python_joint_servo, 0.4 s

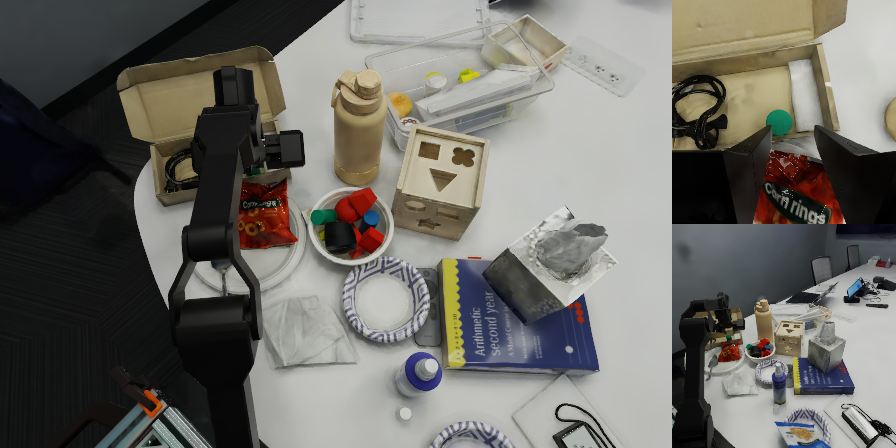R joints 46 137 118 -43 -1 0, 397 417 92, 31 35 -89, 73 -68 -2, 39. Camera 156 3 761, 32 29 -90, 66 -75 0
arm.servo_j([0.803, 2.398, 2.065, -0.757, -0.025, -0.002])
arm.gripper.move(0.039)

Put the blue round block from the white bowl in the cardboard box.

arm.servo_j([0.494, 2.136, 1.717, -0.724, -0.169, -0.156])
arm.gripper.move(0.040)
